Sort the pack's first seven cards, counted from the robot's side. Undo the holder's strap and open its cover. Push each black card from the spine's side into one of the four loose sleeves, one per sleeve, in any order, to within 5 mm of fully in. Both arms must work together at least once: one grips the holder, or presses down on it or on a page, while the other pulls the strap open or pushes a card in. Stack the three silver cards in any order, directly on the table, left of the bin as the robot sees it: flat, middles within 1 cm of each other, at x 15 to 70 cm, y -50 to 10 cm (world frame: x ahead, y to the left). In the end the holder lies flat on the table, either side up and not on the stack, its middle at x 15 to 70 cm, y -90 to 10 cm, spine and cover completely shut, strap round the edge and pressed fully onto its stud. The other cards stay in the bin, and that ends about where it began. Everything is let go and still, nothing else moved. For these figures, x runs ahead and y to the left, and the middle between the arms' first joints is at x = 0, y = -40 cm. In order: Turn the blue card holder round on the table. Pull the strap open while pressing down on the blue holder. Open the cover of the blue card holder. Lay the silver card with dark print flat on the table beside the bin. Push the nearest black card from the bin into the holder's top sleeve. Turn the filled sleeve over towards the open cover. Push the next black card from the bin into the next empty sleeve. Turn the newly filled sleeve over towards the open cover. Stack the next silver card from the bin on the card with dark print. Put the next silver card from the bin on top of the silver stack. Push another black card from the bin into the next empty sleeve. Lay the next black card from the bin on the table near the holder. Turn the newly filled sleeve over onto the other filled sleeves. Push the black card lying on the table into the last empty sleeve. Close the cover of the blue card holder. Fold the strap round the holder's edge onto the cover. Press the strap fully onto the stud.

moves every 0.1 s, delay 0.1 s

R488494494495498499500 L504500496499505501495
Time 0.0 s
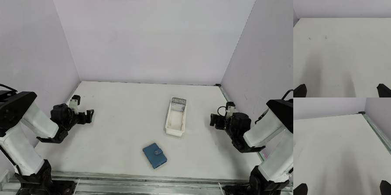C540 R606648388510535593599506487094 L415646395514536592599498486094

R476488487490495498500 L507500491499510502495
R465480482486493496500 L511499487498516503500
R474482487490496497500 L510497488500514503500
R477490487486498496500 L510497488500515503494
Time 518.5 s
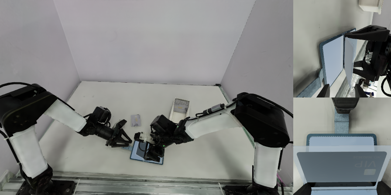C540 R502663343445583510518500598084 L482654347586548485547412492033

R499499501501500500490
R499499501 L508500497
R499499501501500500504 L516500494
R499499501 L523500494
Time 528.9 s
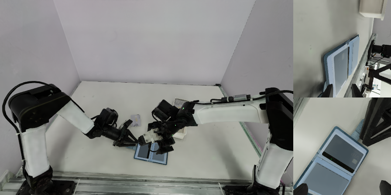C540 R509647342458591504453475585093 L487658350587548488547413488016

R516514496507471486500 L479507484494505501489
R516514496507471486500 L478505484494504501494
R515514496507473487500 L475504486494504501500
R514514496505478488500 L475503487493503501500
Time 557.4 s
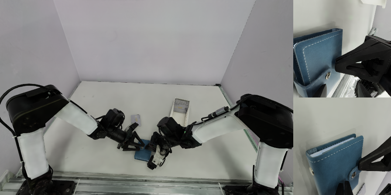C540 R502660344433573517430431518000 L497655342585549481549413493041

R506505496499499497500 L509496508503499498500
R505505496 L506496507503499499500
R505505496 L505496507
R505505496499500497500 L505496507
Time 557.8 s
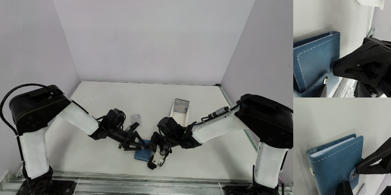C540 R502660344433573517430431518000 L498655343585549481548413492041

R505505496 L505497507
R505505496 L504497506
R505505496 L502498503
R505505496499499497500
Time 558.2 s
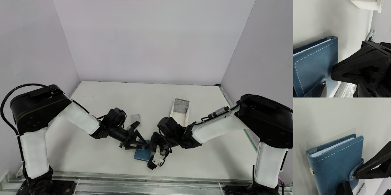C540 R502660344433573517430431518000 L499654344586549483548413491041

R505505496499500497500
R505505496
R505505496 L501501500
R505505496499499497500 L501504499
R505505496499500497500 L501506499
R505505496 L501507499
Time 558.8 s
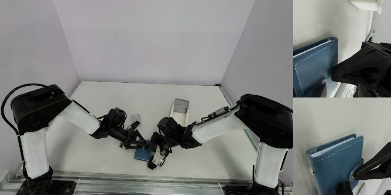C540 R502660344433573517430431518000 L499655344586549483548413491041

R505505496 L501507500
R505505496 L500509499
R505504496 L499511499
R505504497 L498512499
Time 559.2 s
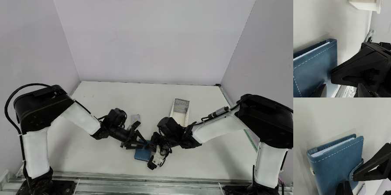C540 R502660344434573517429431518000 L500655344587547483546412490041

R505504497 L498512499
R505504497 L497511499
R505504497 L497511499
R504504497 L497511499
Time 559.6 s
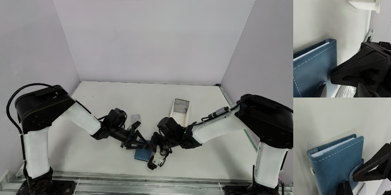C540 R503660344434573518429431518000 L500655344587546482545411490041

R504504497 L497512499
R505504497 L497512499
R505504497 L497512499
R504504497 L497512499
R504504497 L498508499499498502500
R504504497 L499504498499498503500
R502499498 L499504498499498503500
R499495500 L499504498
R502487499 L499504498
R505479499 L498504498
R513468497 L498504498
R518457498 L498504497
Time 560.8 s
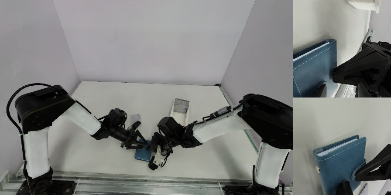C540 R507660341440579514424439521000 L500655344587546482545411490041

R515453501502500504500 L498504497
R512450518500505510514 L499506497500499508500
R510451533497510514506 L499507497501499514500
R508459538497512514505 L499508497502499516500
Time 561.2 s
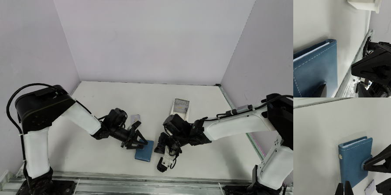C540 R516654341443581511423442527006 L502655345585550483549413490041

R510460541495515514500 L495511497503499519486
R510457540494515516500 L491513497503499522486
R506457537495514516500 L490512497502499520491
R508453543495516517505 L490509497503499521489
